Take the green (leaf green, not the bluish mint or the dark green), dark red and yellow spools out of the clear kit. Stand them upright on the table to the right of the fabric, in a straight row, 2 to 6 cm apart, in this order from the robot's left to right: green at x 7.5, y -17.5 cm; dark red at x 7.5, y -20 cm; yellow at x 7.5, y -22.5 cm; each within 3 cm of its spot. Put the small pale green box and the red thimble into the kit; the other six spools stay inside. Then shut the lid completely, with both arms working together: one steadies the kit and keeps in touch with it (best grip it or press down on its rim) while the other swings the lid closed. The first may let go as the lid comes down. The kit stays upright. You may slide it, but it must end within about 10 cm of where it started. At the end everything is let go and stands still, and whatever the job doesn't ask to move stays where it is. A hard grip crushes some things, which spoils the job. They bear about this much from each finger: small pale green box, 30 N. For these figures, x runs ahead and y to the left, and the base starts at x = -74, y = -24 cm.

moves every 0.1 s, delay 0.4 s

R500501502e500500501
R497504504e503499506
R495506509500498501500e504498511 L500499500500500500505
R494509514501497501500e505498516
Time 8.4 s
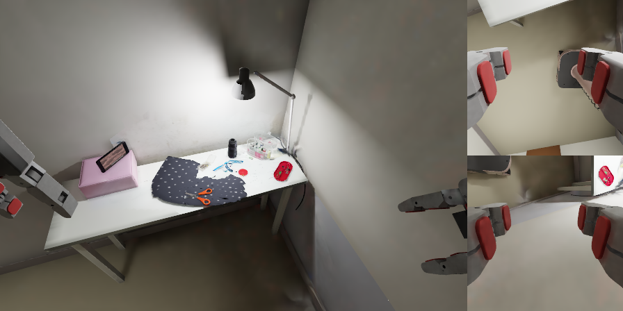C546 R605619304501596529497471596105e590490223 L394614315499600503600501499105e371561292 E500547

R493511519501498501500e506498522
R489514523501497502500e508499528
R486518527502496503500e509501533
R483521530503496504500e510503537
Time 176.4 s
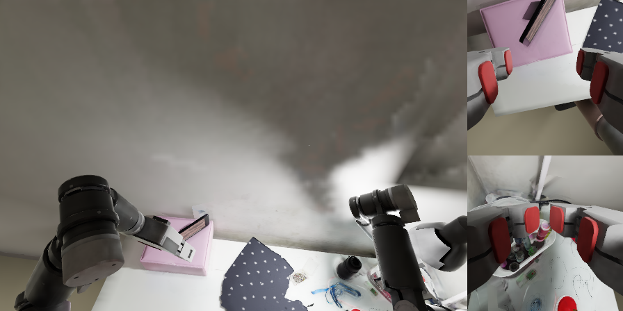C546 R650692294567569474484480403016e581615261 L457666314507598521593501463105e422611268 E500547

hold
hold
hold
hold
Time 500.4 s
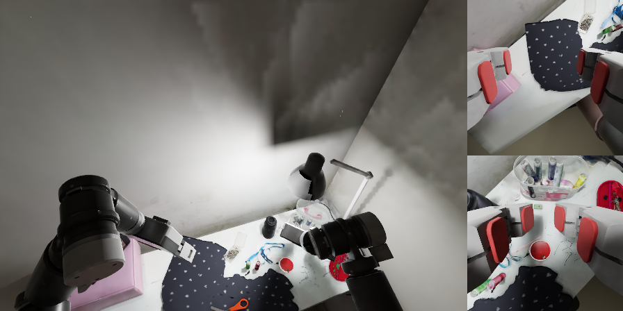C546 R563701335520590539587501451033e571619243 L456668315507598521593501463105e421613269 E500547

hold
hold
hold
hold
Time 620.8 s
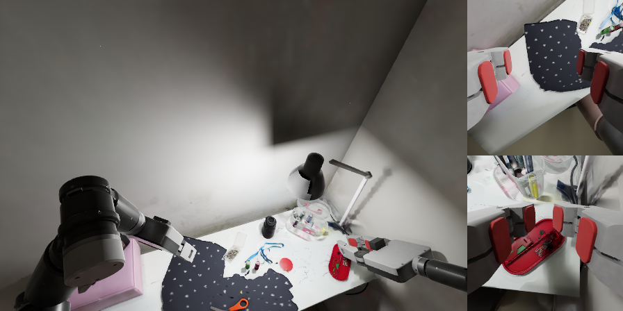C546 R607710337474580555592504538030e587627242 L457668315507598521593501464105e421613268 E500547

hold
hold
hold
hold
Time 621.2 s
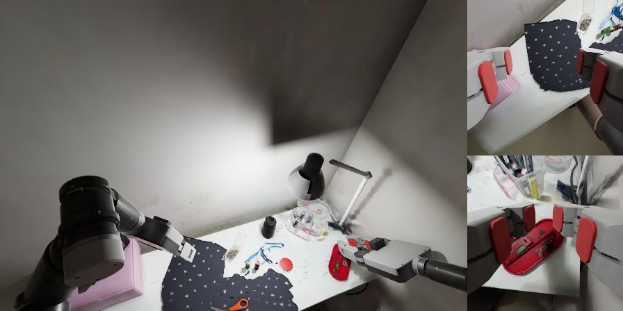C546 R607710337474580555592504538030e587627242 L457668315507598521593501464104e421613268 E500547

hold
hold
hold
hold
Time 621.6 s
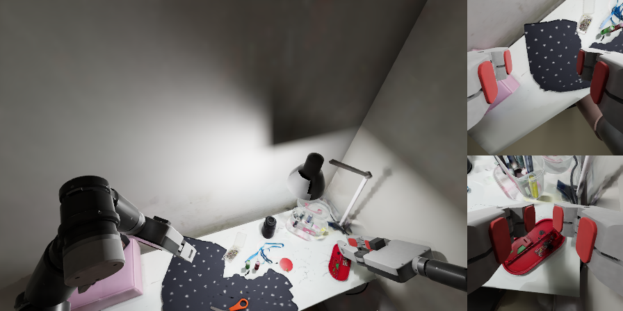C546 R607710337474580555592504538030e587627242 L457668315507598521593501464105e421613268 E500547

hold
hold
hold
hold
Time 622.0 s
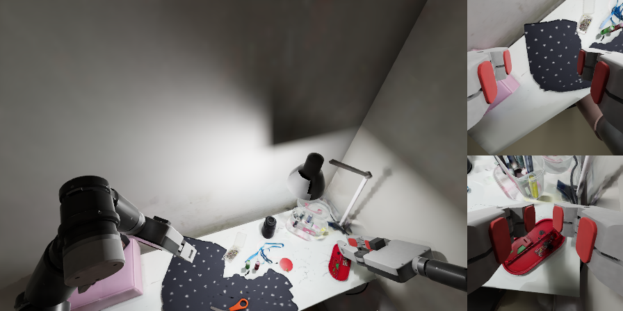C546 R607710337474580555592504538030e587627242 L457668315507598521593501464105e421613268 E500547

hold
hold
hold
hold
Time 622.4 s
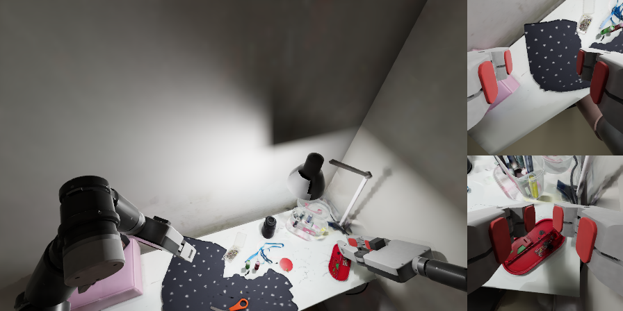C546 R607710337474580555592504538030e587627242 L457668315507598521593501464104e421613268 E500547

hold
hold
hold
hold
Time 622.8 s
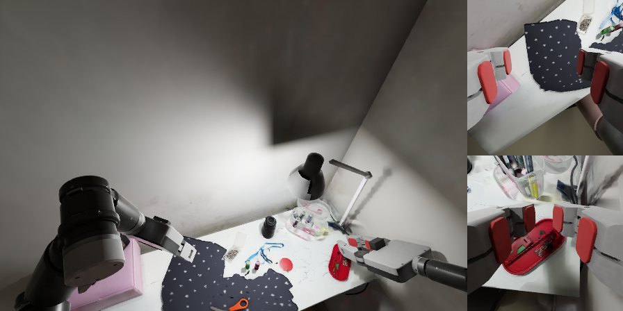C546 R607710337474580555592504538030e587627242 L457668315507598521593501464106e421613268 E500547

hold
hold
hold
hold
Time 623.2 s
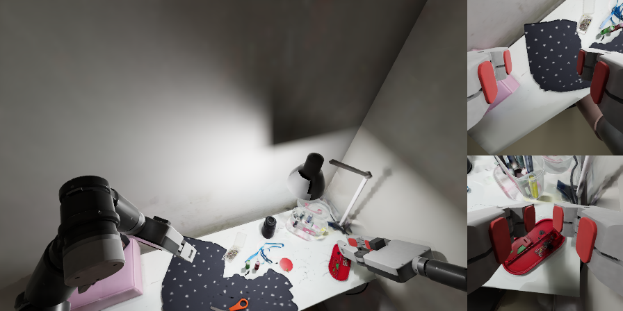C546 R607710337474580555592504538030e587627242 L457668315507598521593501464105e421613268 E500547

hold
hold
hold
hold
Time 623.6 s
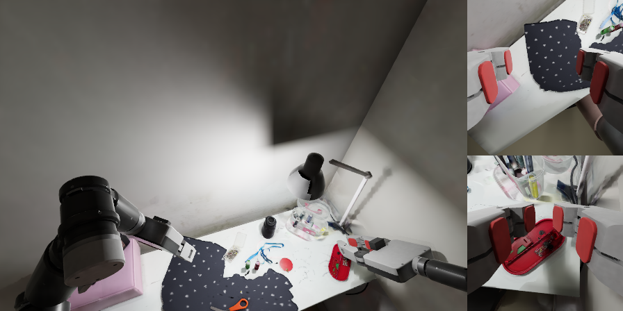C546 R607710337474580555592504538030e587627242 L457668315507598521593501464105e421613268 E500547

hold
hold
hold
hold
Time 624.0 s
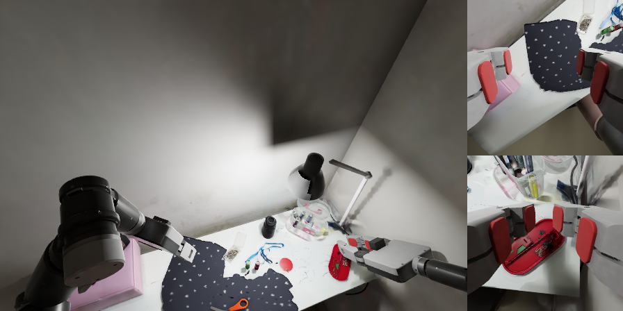C546 R607710337474580555592504538030e587627242 L457668315507598521593501464106e421613268 E500547

hold
hold
hold
hold
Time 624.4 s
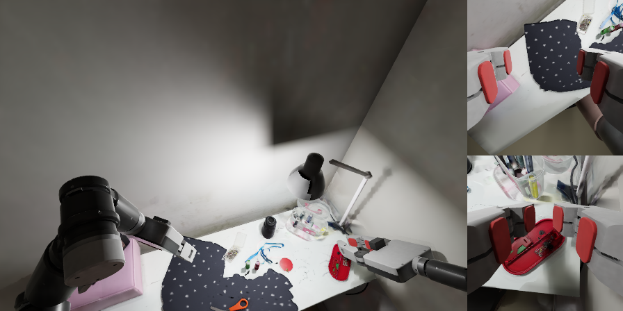C546 R607710337474580555592504538030e587627242 L457668315507598521593501464105e421613268 E500547

hold
hold
hold
hold
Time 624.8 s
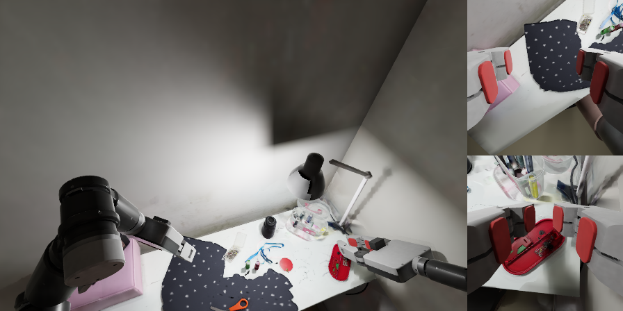C546 R607710337474580555592504538030e587627242 L457668315507598521593501464104e421613268 E500547

hold
hold
hold
hold
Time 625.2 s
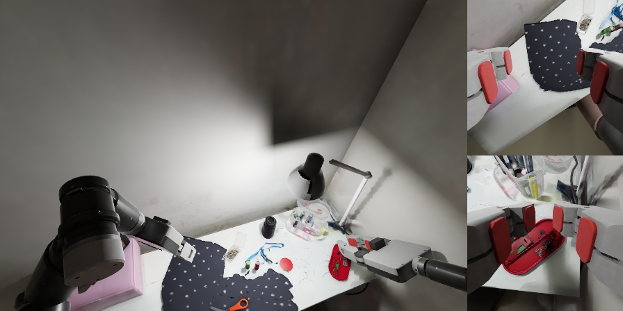C546 R607710337474580555592504538030e587627242 L457668315507598521593501464105e421613268 E500547

hold
hold
hold
hold
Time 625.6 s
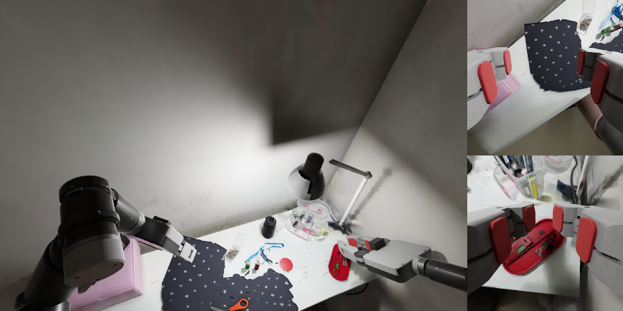C546 R607710337474580555592504538030e587627242 L457668315507598521593501464105e421613268 E500547

hold
hold
hold
hold
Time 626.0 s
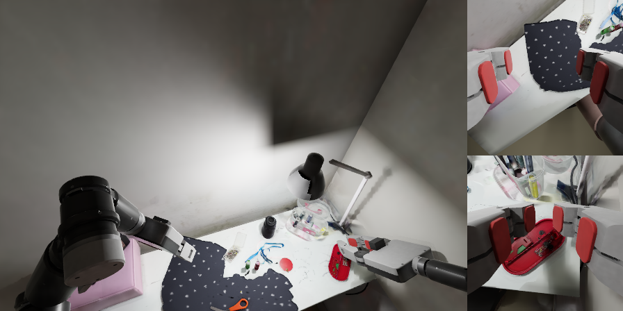C546 R607710337474580555592504538030e587627242 L457668315507598521593501464104e421613268 E500547

hold
hold
hold
hold
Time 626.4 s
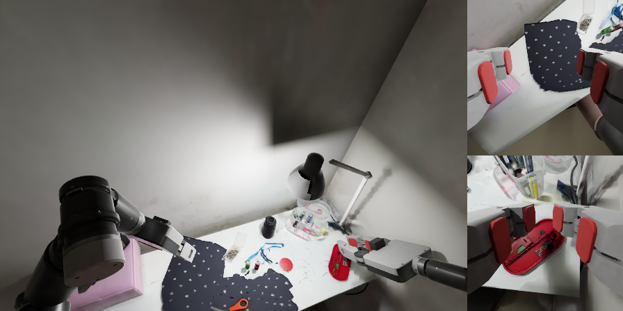C546 R607710337474580555592504538030e587627242 L457668315507598521593501464105e421613268 E500547

hold
hold
hold
hold
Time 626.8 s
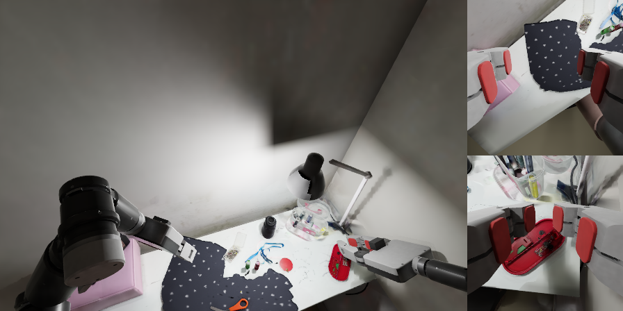C546 R607710337474580555592504538030e587627242 L457668315507598521593501464105e421613268 E500547

hold
hold
hold
hold
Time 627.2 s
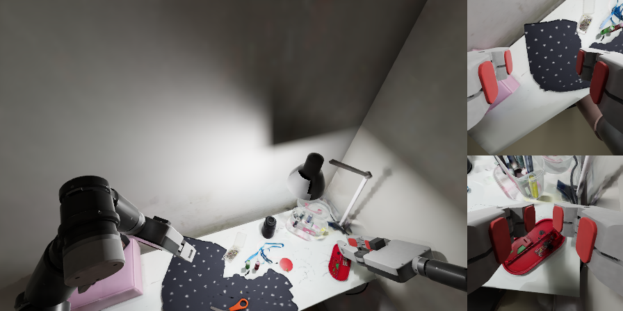C546 R607710337474580555592504538030e587627242 L457668315507598521593501464105e421613268 E500547

hold
hold
hold
hold
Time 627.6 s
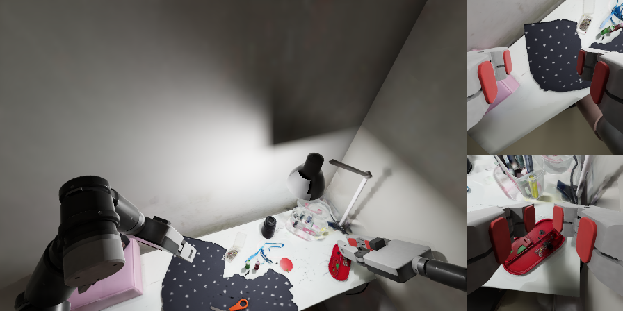C546 R607710337474580555592504538030e587627242 L457668315507598521593501464106e421613268 E500547

hold
hold
hold
hold
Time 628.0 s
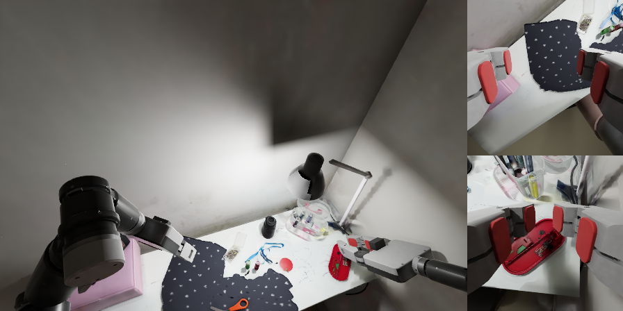C546 R607710337474580555592504538030e587627242 L457668315507598521593501464105e421613268 E500547

hold
hold
hold
hold
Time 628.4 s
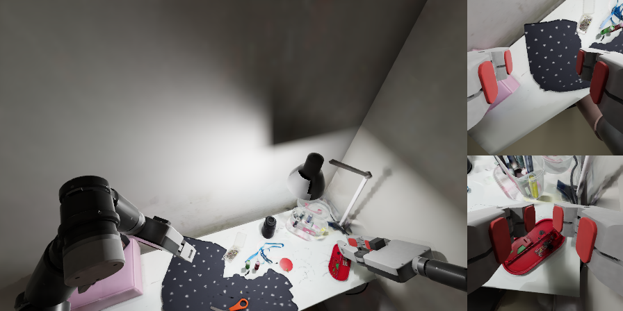C546 R607710337474580555592504538030e587627242 L457668315507598521593501464105e421613268 E500547

hold
hold
hold
hold
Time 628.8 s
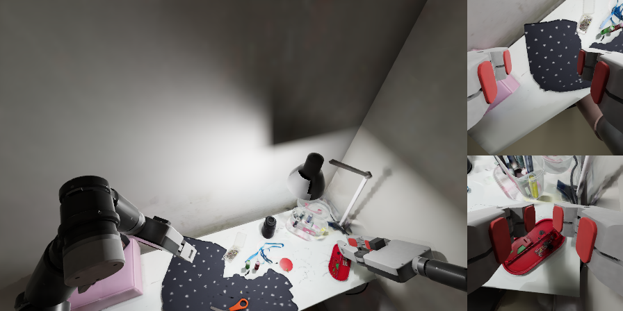C546 R607710337474580555592504538030e587627242 L457668315507598521593501464106e421613268 E500547

hold
hold
hold
hold
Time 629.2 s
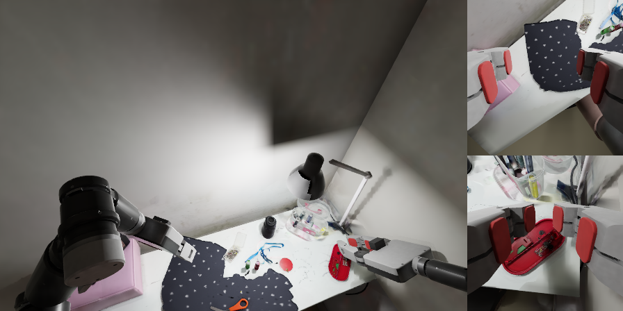C546 R607710337474580555592504538030e587627242 L457668315507598521593501464105e421613268 E500547

hold
hold
hold
hold
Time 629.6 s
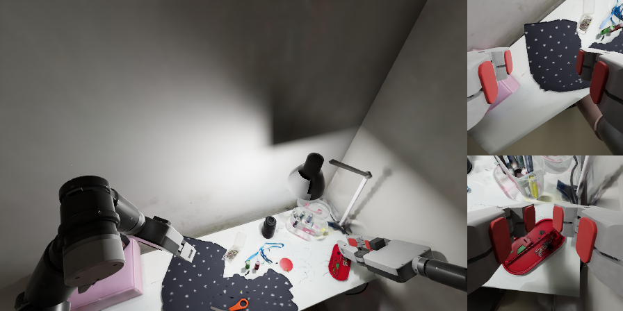C546 R607710337474580555592504538030e587627242 L457668315507598521593501464105e421613268 E500547

hold
hold
hold
hold
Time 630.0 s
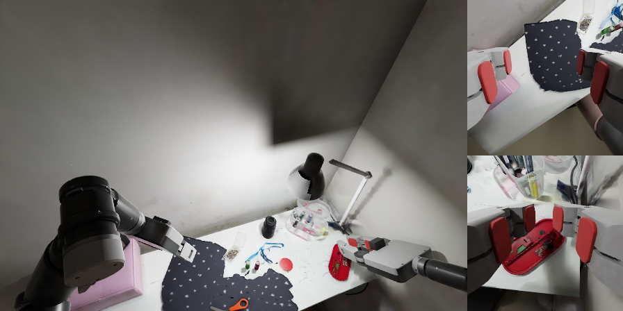C546 R607710337474580555592504538030e587627242 L457668315507598521593501464106e421613268 E500547

hold
hold
hold
hold
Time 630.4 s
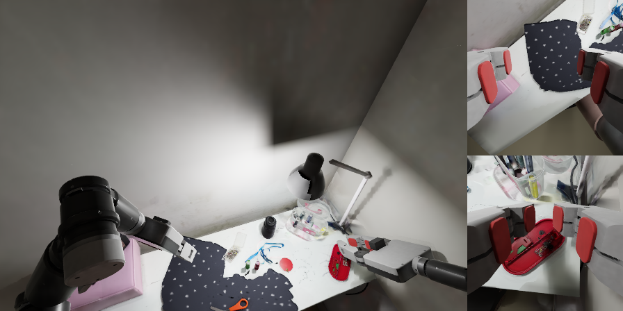C546 R607710337474580555592504538030e587627242 L457668315507598521593501464105e421613268 E500547

hold
hold
hold
hold
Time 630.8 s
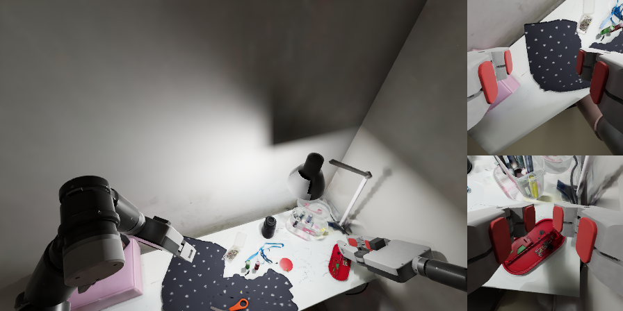C546 R607710337474580555592504538030e587627242 L457668315507598521593501464104e421613268 E500547

hold
hold
hold
hold
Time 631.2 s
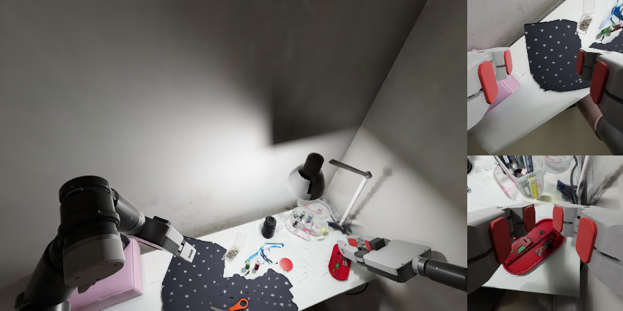C546 R607710337474580555592504538030e587627242 L457668315507598521593501464105e421613268 E500547

hold
hold
hold
hold
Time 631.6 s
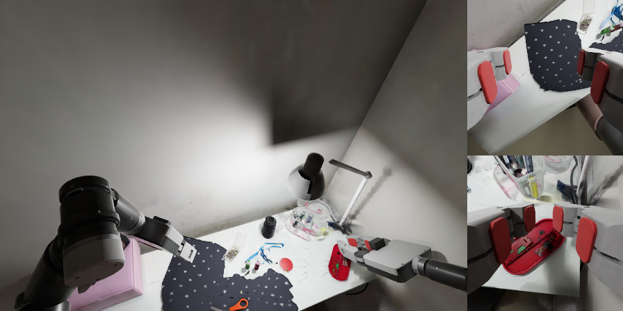C546 R607710337474580555592504538030e587627242 L457668315507598521593501464105e421613268 E500547

hold
hold
hold
hold
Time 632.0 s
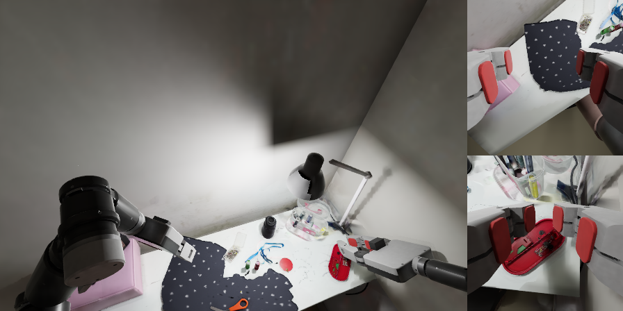C546 R607710337474580555592504538030e587627242 L457668315507598521593501464105e421613268 E500547

hold
hold
hold
hold
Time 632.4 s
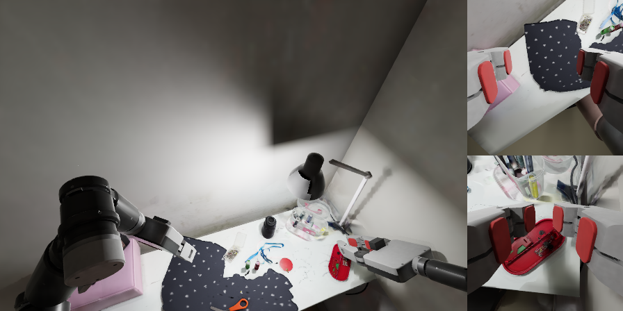C546 R607710337474580555592504538030e587627242 L457668315507598521593501464106e421613268 E500547

hold
hold
hold
hold
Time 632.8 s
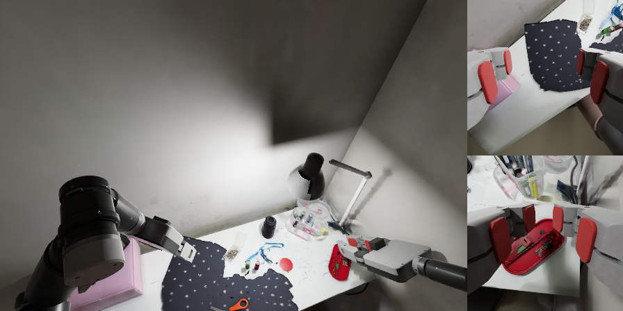C546 R607710337474580555592504538030e587627242 L457668315507598521593501464104e421613268 E500547

hold
hold
hold
hold
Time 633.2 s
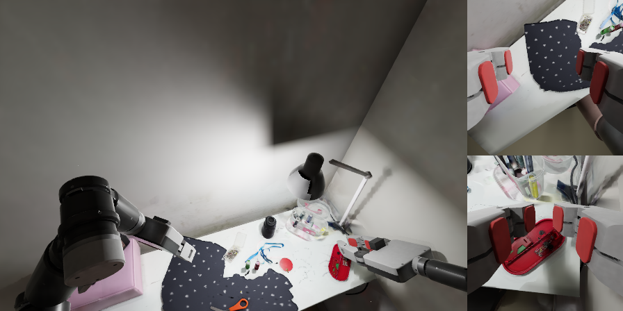C546 R607710337474580555592504538030e587627242 L457668315507598521593501464105e421613268 E500547

hold
hold
hold
hold
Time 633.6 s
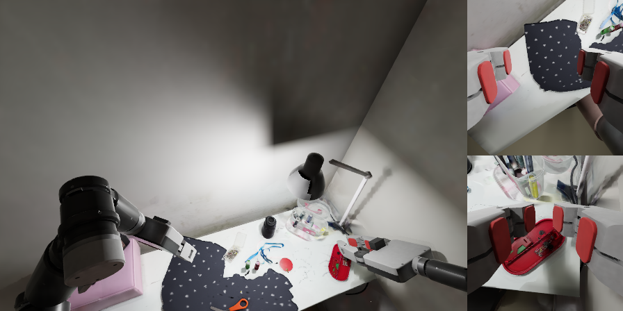C546 R607710337474580555592504538030e587627242 L457668315507598521593501464105e421613268 E500547

hold
hold
hold
hold
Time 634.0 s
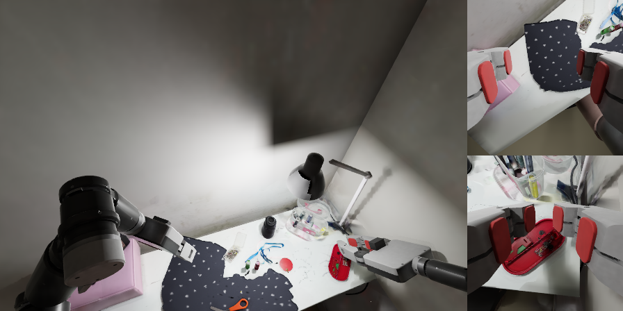C546 R607710337474580555592504538030e587627242 L457668315507598521593501464105e421613268 E500547

hold
hold
hold
hold
